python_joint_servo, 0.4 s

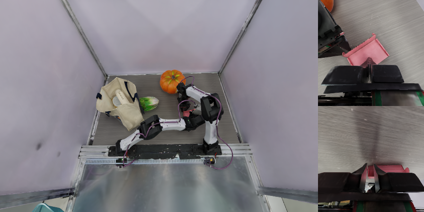R joints 22 116 84 -56 1 12, 320 -169 26, 2 0 -100, 19 -98 0, 22. L joints -75 139 108 -14 -43 -34, 250 -237 44, 78 -33 -53, -39 -92 0, 0. Camera -170 16 951, 50 2 -87, -1 -100 -3
right.servo_j([0.389, 2.028, 1.464, -0.985, 0.013, 0.203])
right.gripper.move(0.022)
left.servo_j([-1.301, 2.419, 1.877, -0.239, -0.744, -0.585])
left.gripper.move(0.000)

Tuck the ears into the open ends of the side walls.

right.servo_j([0.385, 1.988, 1.436, -0.962, 0.018, 0.197])
left.servo_j([-1.306, 2.425, 1.896, -0.270, -0.736, -0.582])
